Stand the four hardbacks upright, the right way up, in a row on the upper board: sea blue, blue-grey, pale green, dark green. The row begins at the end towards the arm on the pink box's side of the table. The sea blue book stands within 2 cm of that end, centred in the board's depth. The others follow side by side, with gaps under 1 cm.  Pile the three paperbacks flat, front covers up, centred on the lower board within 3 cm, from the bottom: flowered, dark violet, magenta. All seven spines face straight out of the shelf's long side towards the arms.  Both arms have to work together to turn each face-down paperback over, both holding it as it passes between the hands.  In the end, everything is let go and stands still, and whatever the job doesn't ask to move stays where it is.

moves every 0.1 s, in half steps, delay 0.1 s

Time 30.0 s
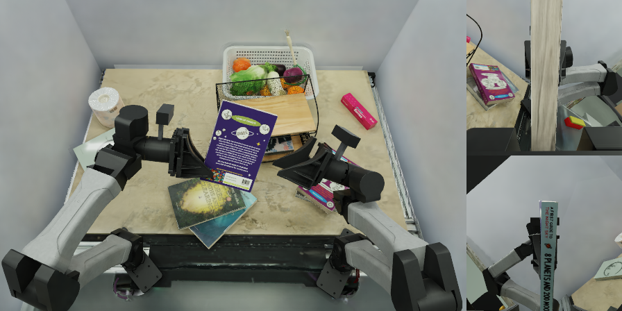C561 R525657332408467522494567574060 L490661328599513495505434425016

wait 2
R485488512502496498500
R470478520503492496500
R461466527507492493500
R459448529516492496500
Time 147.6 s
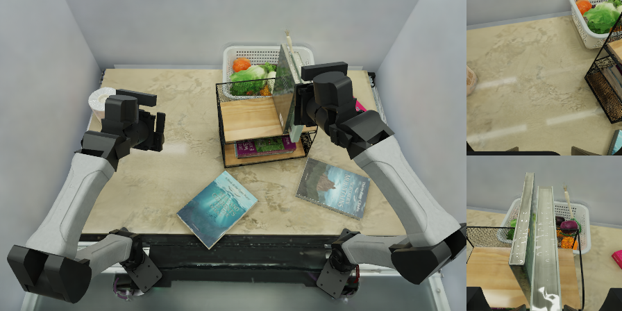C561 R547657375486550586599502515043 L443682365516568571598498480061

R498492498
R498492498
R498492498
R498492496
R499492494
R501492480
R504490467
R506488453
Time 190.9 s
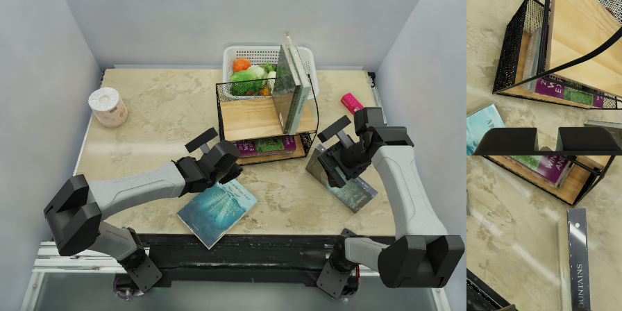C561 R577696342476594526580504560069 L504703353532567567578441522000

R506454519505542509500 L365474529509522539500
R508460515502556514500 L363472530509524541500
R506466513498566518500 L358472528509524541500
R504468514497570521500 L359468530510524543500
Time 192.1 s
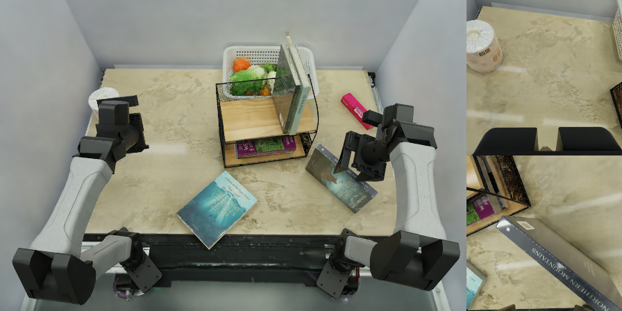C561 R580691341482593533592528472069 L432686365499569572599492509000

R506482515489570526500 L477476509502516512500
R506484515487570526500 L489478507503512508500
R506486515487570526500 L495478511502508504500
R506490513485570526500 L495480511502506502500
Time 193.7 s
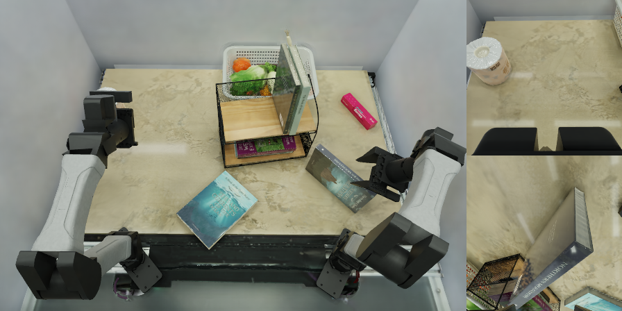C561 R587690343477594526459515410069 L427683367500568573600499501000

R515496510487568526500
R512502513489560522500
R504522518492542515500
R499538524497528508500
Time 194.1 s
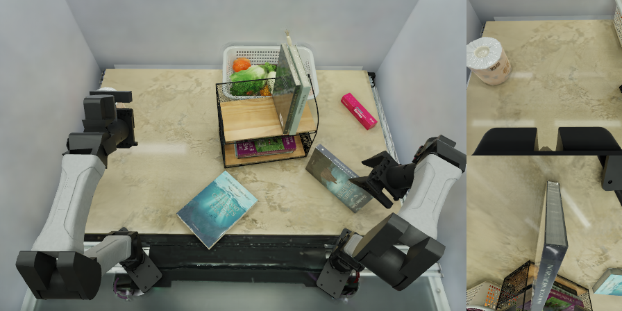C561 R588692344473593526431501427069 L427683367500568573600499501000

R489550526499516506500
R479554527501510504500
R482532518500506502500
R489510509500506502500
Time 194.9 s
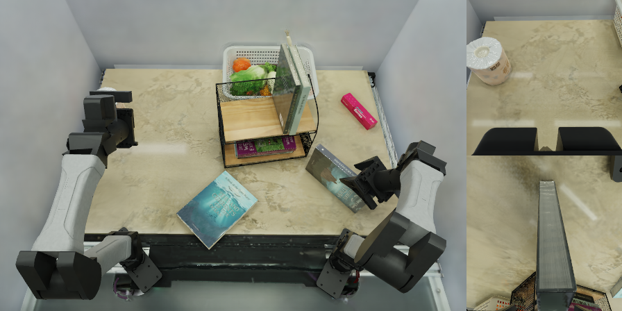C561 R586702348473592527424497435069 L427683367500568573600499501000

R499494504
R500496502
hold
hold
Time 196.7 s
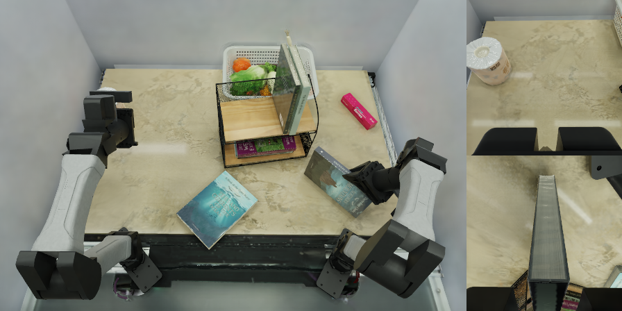C561 R583696346475594523425497433017 L427683367500568573600499501000

R487440508527456460490
R484444500528448454490
R486442498530442450490
R488438500532440448490
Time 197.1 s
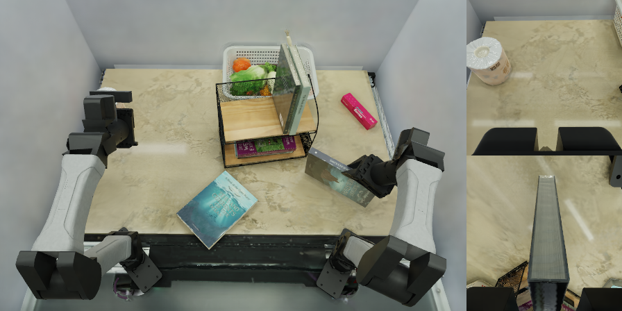C561 R580692345486595527445515418017 L427683367500568573600499501000

R490436499533438445490
R490434499535436443490
R492430501537432439490
R494424501536430437490
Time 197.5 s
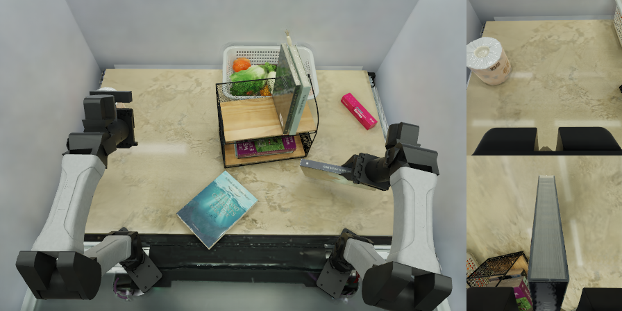C561 R576688343497594534476532408017 L427683367500568573600499501000

R496420501538430437490
R498418500540430436490
R500418500542430434490
R500414500542430434490
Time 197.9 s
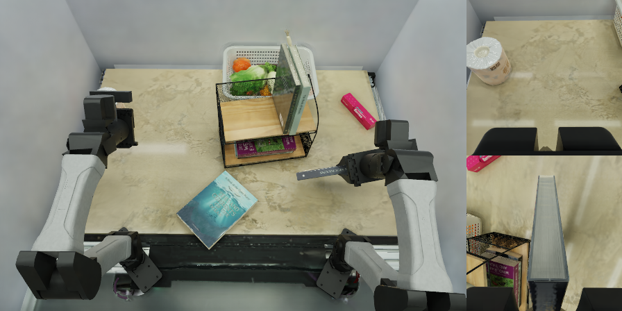C561 R572681341506587549529546416017 L427683367500568573600499501000

R502414502542434436490
R506412503544436436490
R509414505545440440490
R509414505545444442490
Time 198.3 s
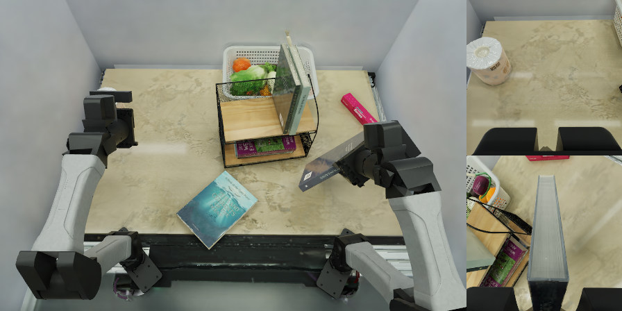C561 R569673340505576565569544443017 L427683367500568573600499501000

R509414507545448444490
R509414509546450446490
R509416511546454450490
R510418513546458452490
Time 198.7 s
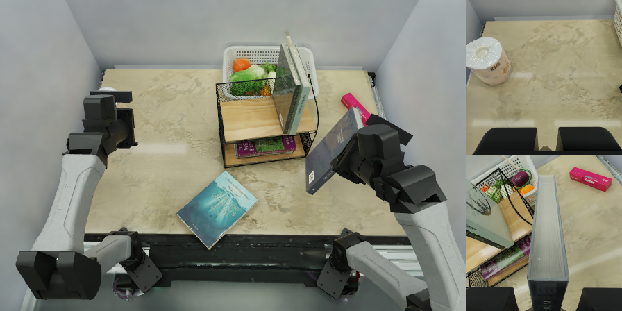C561 R566668340499566575590534472017 L427683367500568573600499501000

R508422513547460454490
R506428513547464456490
R506438513543466458490
R508452513541470458490
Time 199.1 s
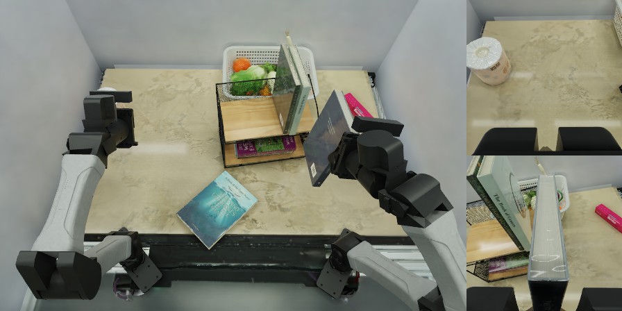C561 R562660342488551585598519503017 L427683367500568573600499501000

R514470512528484466490
R519480510517494476490
R521480509512504486490
R519478510513506490490
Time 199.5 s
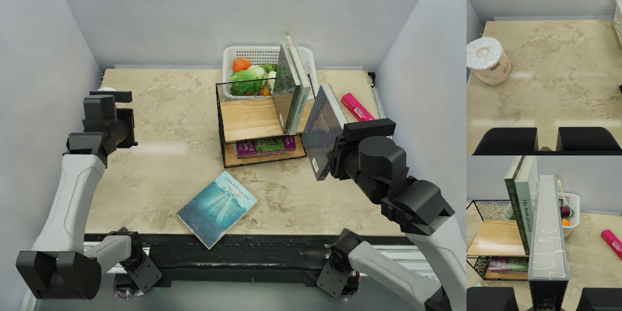C561 R561658342482544588598506517017 L427683367500568573600499501000

R519476510511508495490
R517476508511506495490
R515476506510506497490
R511480505508504499490
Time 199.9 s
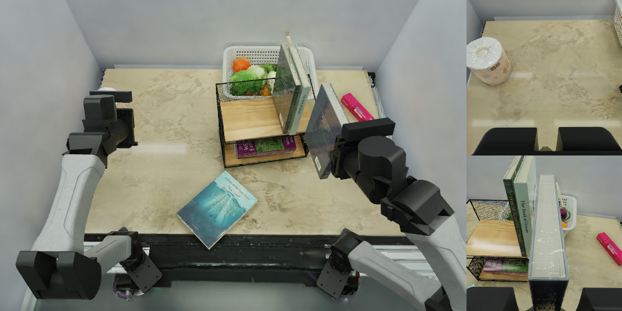C561 R562658343484543589599502517017 L427683367500568573600499501000

R506482503506504501490
R502484500
R500488500
R500488498
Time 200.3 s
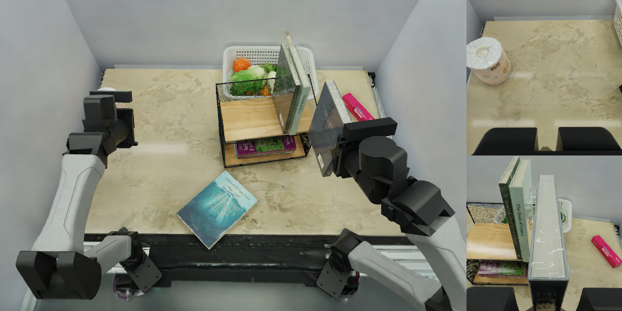C561 R564657344487541590599500514017 L427683367500568573600499501000

R498488498
R498488498
R498492498
hold
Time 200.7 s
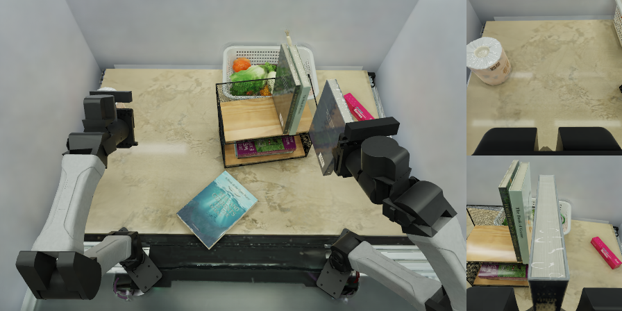C561 R564655344487540591599501514017 L427683367500568573600499501000

hold
hold
R488502520
R481504539498498500490
R475508558
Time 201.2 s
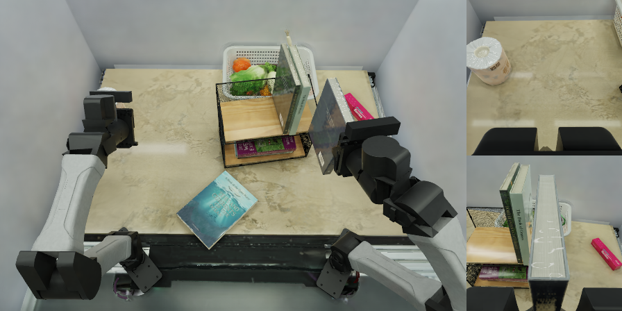C561 R563654345486538591599502514017 L427683367500568573600499501000

R478518563496496497490
R476524568495494495490
R476526568495494495490
R478530567493494493490
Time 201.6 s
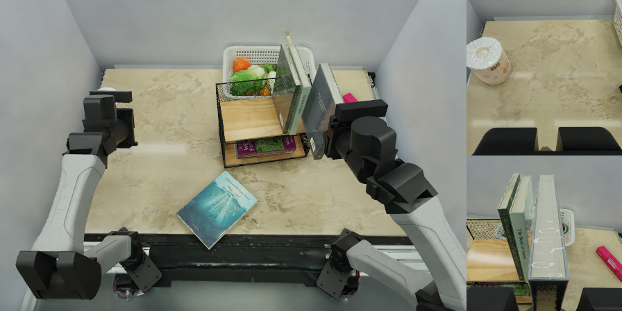C561 R558654358486537592599503513017 L427683367500568573600499501000

R481534569491494493490
R480532567493494495490
R482522565498494496490
R484520552498494496490
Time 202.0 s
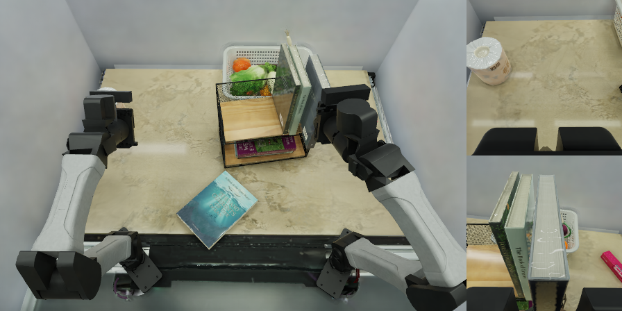C561 R555658368487539591599502514017 L427683367500568573600499501000

R489520542498496496490
R494520529
R497518523
R502516514
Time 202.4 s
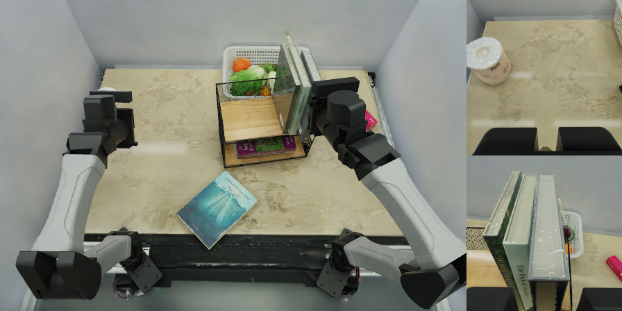C561 R553659374486539591599502514017 L427683367500568573600499501000

R503522510496496497490
R505526505494496497490
R503524506494496497490
R502524504494496497490
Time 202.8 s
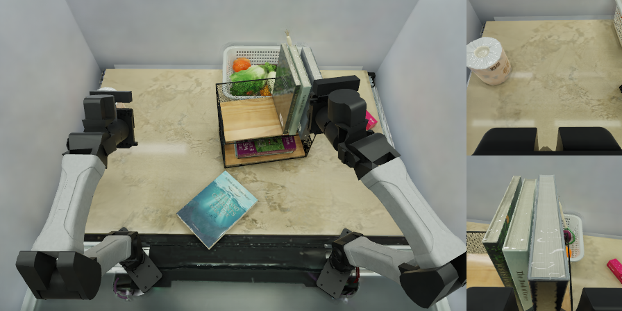C561 R553659375486538591599502515017 L427683367500568573600499501000

R502524504496498497490
R502522504496498497490
R502520502
R502522500494498497490
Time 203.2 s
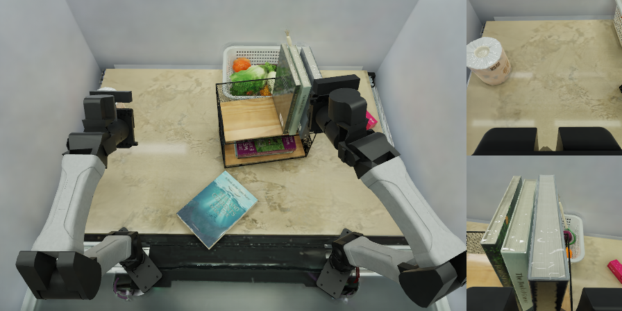C561 R553660375485538591599502515017 L427683367500568573600499501000

R500520498
R500512498
R502506498
hold
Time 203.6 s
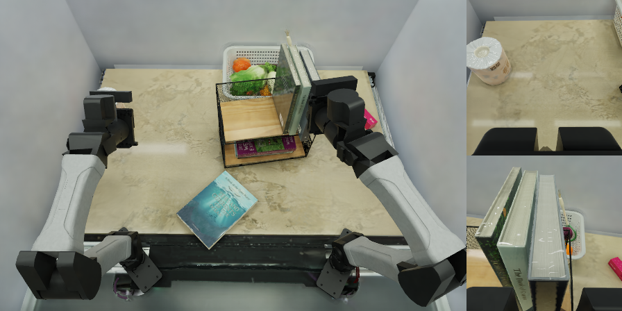C561 R553662375485540590599501516017 L427683367500568573600499501000

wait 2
R502506498
R504512498
R504514498
R504516498
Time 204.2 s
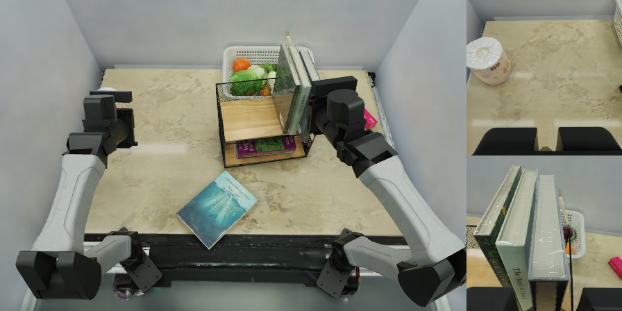C561 R553663376485540590599501516017 L427683367500568573600499501000

R503514496
R501514496
R501512496
R501512496
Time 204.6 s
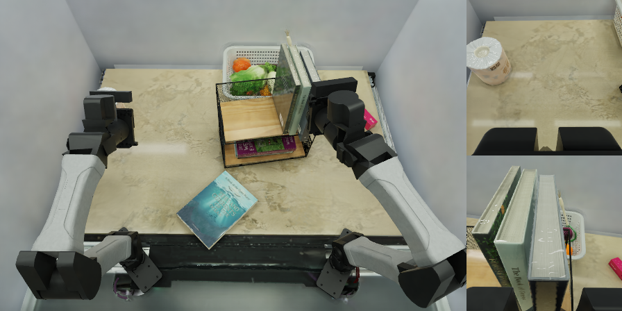C561 R553663376485539591599501516017 L427683367500568573600499501000

R501512496
R501512496
R501512496
R501512496
R502510498
R502510498
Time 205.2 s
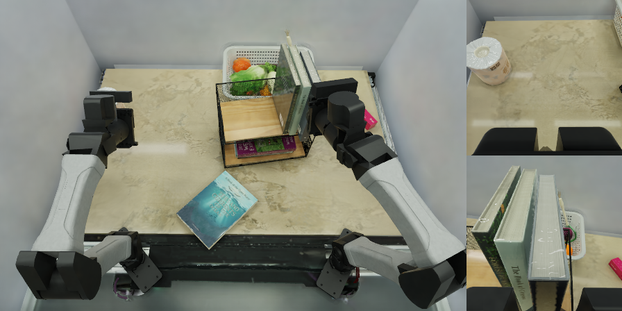C561 R553663376485539591599501516017 L427683367500568573600499501000

R502510498
R502510498
R502510498
R502508498
R502508498
R502508498
R500508498
R500508498
R500508498
R500508500
R500508500
R500506500
R500506500
R500506500
R500506500
R500506500498500498528
R500506500498500498528
R500506500498500498525
R495478511506500503500
R495468509511502505500
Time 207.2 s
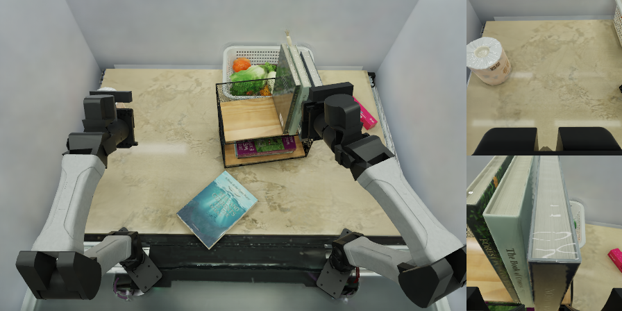C561 R554668374486545588599499516046 L427683367500568573600499501000

R495468509511502505500
R497472506509502505500
R498476502506500503500
R498478500504500503500
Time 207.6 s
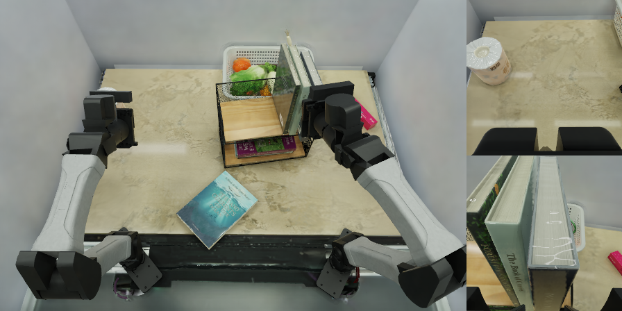C561 R554667375486543589599500516046 L427683367500568573600499501000

R501476490
R501478478
R505484463
R508484453
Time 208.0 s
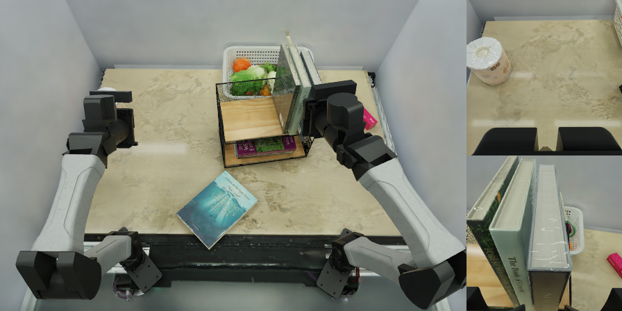C561 R555664373486542590599500516046 L427683367500568573600499501000

R503490463
R501498478
R498508488
R497512490
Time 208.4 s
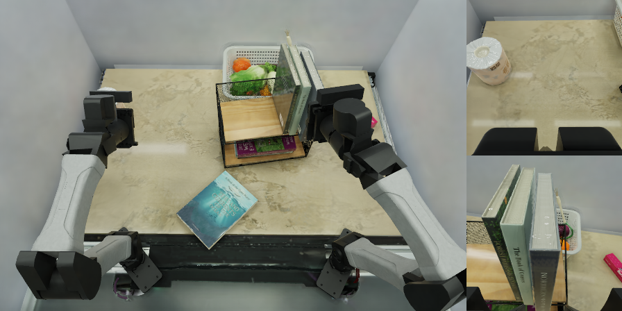C561 R555661370486539591599500515046 L427683367500568573600499501000

R497512490
R499510494
R499508494
R499508496
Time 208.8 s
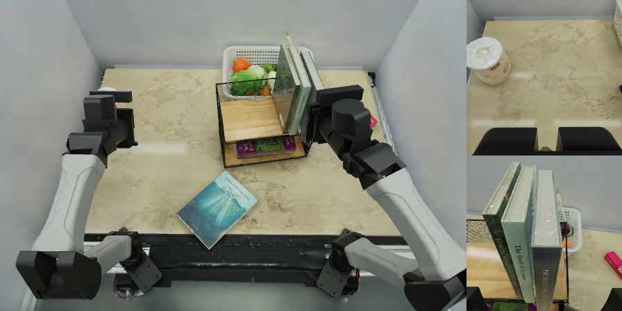C561 R555662369486540590599501515046 L427683367500568573600499501000

R499508496
R502508498
R502510498
R502508500
R500508500
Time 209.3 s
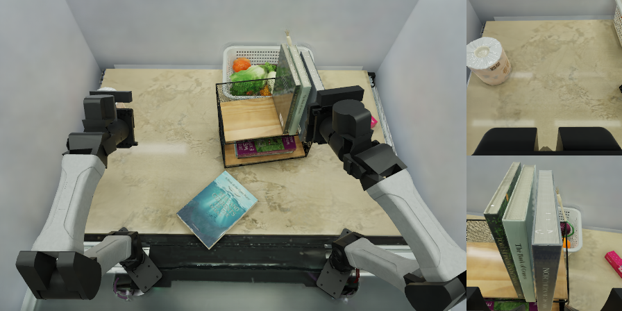C561 R555662368486540590599501515046 L427683367500568573600499501000

R500506500
R500504500
hold
hold
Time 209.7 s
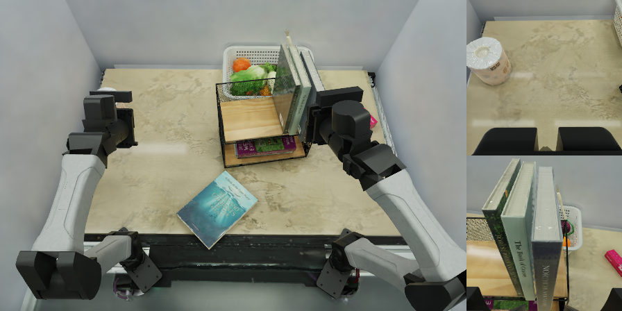C561 R555663368486541590599501515046 L427683367500568573600499501000

hold
R500514500500500500460
R498526500500500500460
R498524502500500500470
R498510502502500500491
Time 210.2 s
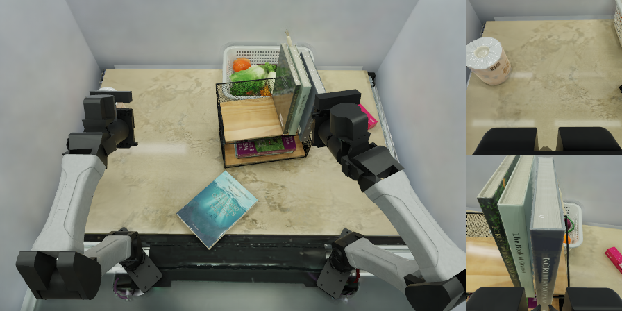C561 R555666368486542589599501515004 L427683367500568573600499501000

R496496513
R495494521
R494494533
R493498541
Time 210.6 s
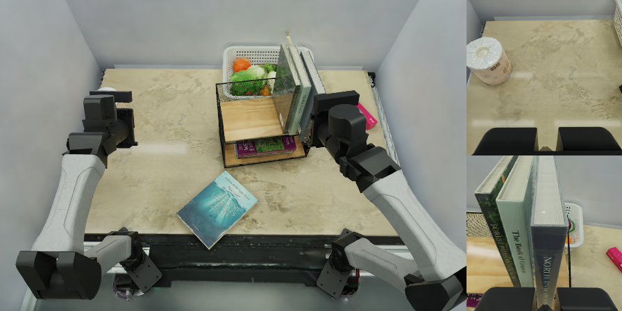C561 R554667369486541590599501515000 L427683367500568573600499501000

R492496547
R492484549
R492478551506498501500
R492474549506498501500
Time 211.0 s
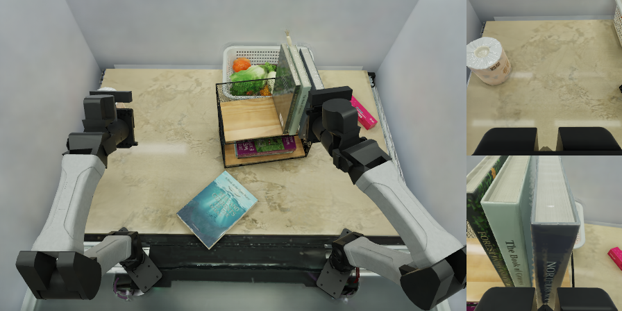C561 R553670374487543589599500514000 L427683367500568573600499501000

R495474543506498501500
R497470537508498501500
R498470529508498503500
R497470525508498501500
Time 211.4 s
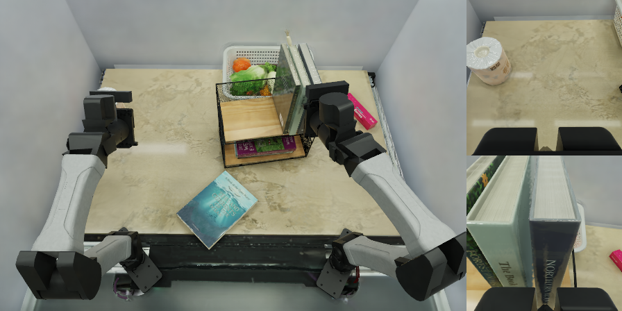C561 R553670378487544589599500514000 L427683367500568573600499501000

R500472512506498501500
R502472502506498501500
R505472475506498501500
R510472448506496501500
R507472457508496503500
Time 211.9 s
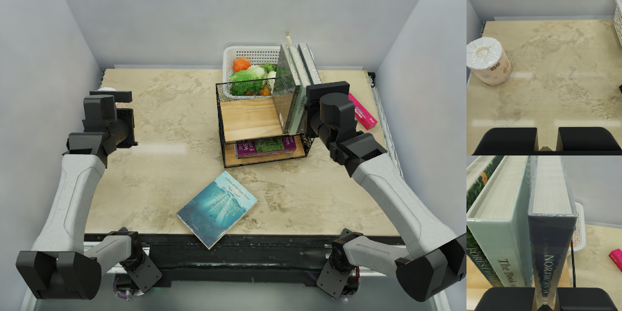C561 R554670376487544589599500514000 L427683367500568573600499501000

R503484477506498501500
R499500496
R498508500
R498504500
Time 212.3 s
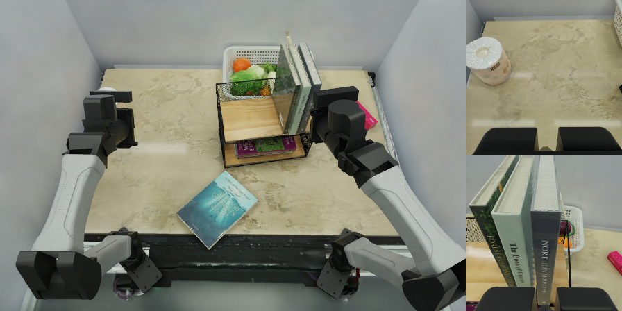C561 R554666372486540590599501515000 L427683367500568573600499501000

R500504500
R500504502
R500504502
R500504502
R500504500
R500504500
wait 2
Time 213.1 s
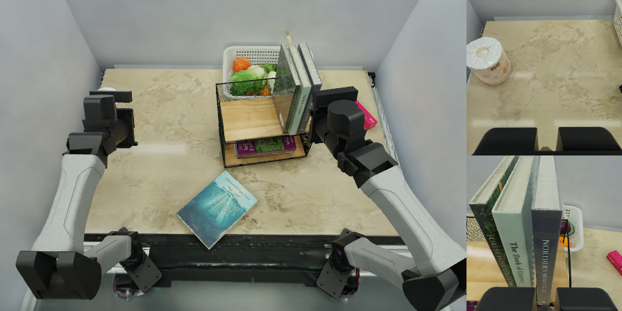C561 R554666372486541590599501515000 L427683367500568573600499501000

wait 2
R469522482495486480540 L536534501487512490500
R441544463493472461540 L575566501473524477500
R421566450491460445540 L608594492459534467500
R427572447494460436537 L626604480453538460500
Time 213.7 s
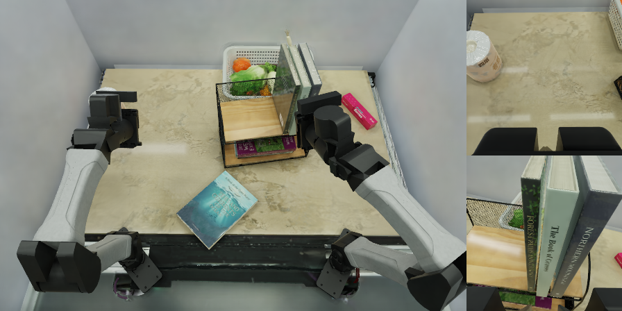C561 R546671367480546587596491527039 L432688368507573568600494495000

R431572448499460432520 L630604461448536454500
R433572448503460429507 L632604445444536453500
R437572446505460429500 L630598425438534454500
R437572446507458431500 L630592413434532454500
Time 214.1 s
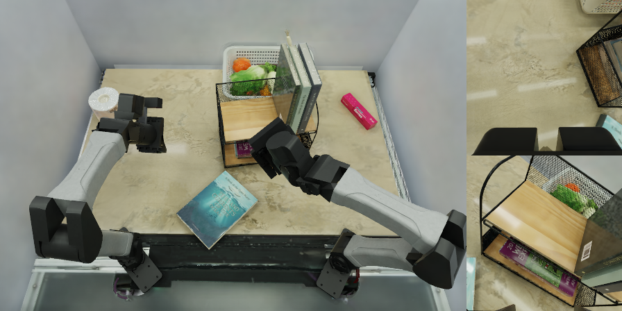C561 R530685356475557578576461553068 L451703364534584543594472481000

R438570441512456434500 L623580402432528454500
R438568437514454436500 L616572395428524455500
R437566433518452437500 L599556395430520460500
R435564432519450441500 L586544398435516464500
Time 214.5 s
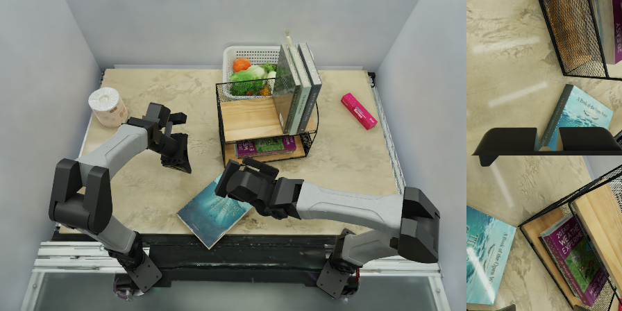C561 R518700343477565573538437568068 L469716352555583508583447482000

R439560429521450445500 L555524426455510476500
R441556429522450449500 L530510452472504485500
R447550432520454455500 L515502472485500492500
R452544438519456459500 L507504477489500495500
